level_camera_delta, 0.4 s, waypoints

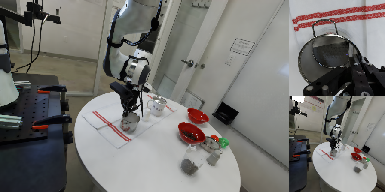R 23 434 636, -2 100 -1, -71 -1 70, 4. Camera 494, 13 42 90, 96 -28 0

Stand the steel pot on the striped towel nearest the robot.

R504509506500502498496
